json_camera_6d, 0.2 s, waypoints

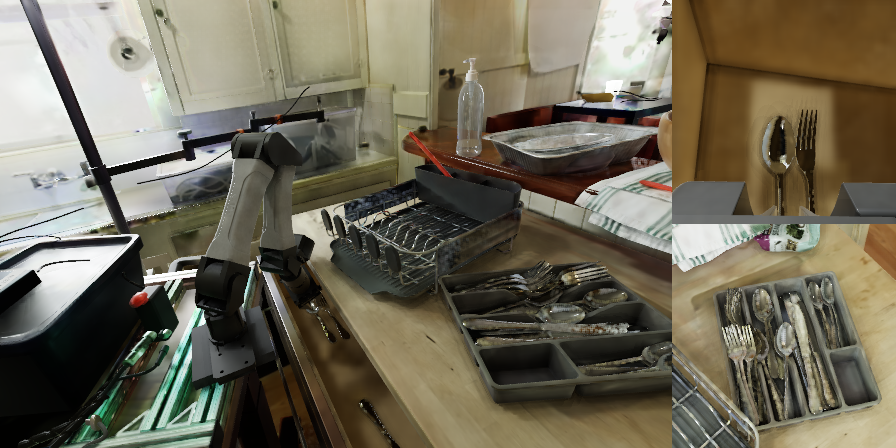R -63 232 935, 13 47 88, 84 -52 15, 19. Camera 444, -11 -90 -43
{"arm": {"position": [-0.063, 0.232, 0.935], "rotation": [-0.524, -0.718, 0.457, 0.842, -0.517, 0.153], "gripper": 0.019}}

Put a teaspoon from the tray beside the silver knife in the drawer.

{"arm": {"position": [-0.082, 0.227, 0.917], "rotation": [-0.558, -0.676, 0.480, 0.828, -0.495, 0.265], "gripper": 0.020}}
